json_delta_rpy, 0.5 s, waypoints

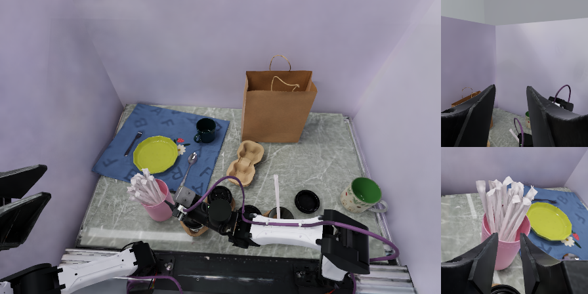R 160 205 236, 39 92 1, 89 -38 24, 29. L 4 287 647, 41 -70 58, -86 -50 0, 41. Camera -120 39 935, 56 3 -83, 5 -100 0

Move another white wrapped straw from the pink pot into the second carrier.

{"right": {"position": {"x": -12.2, "y": 66.3, "z": 17.6}, "rotation": {"roll": 4.7, "pitch": -4.7, "yaw": 6.7}, "grip": 0.28}, "left": {"position": {"x": 0.0, "y": -0.1, "z": -0.1}, "rotation": {"roll": 0.0, "pitch": -0.1, "yaw": 0.1}, "grip": 0.46}}
